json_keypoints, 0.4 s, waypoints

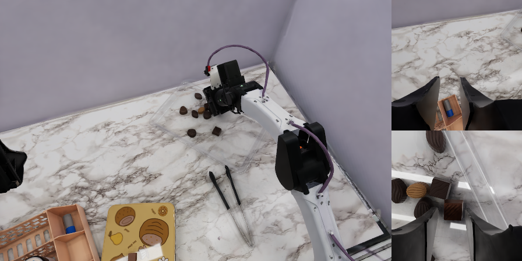R 621 -265 26, 62 14 -77, 19 -98 -2, 37. L 435 251 336, 89 -17 -42, -19 -98 1, 30. Camera 122 -9 765, 50 -18 -85, -33 -94 0
{"right": {"points": [546.2, -281.4, 118.1, 615.4, -236.8, 26.3, 626.2, -292.9, 25.0]}, "left": {"points": [327.7, 271.7, 386.4, 430.0, 226.6, 336.1, 439.3, 275.7, 335.8]}}

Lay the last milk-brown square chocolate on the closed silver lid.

{"right": {"points": [544.9, -280.9, 127.8, 616.4, -248.0, 35.7, 622.7, -280.7, 34.9]}, "left": {"points": [327.5, 271.1, 386.8, 429.6, 225.8, 336.4, 439.0, 274.9, 336.0]}}
